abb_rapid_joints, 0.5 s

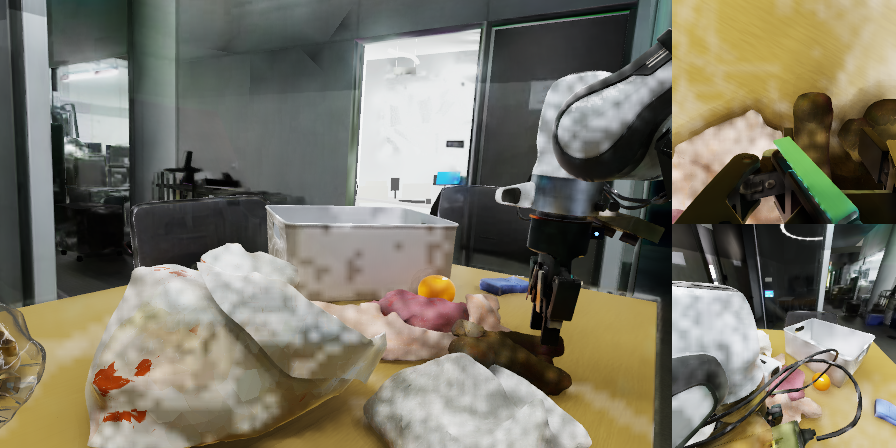R joints -5 -35 -28 -164 -21 133 -50, 290 -168 64, 2 1 -100, -56 83 -1, 52. Camera 84 489 294, 68 -72 -15, -72 -69 5
MoveAbsJ [-5.1,-34.8,-28.3,-164.2,-21.3,133.4,-50.0], vmax, fine, tool0;
g_MoveTo 51.9;

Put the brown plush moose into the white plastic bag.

MoveAbsJ [-4.9,-29.5,-29.0,-164.7,-21.8,138.1,-49.8], vmax, fine, tool0;
g_MoveTo 8.1;
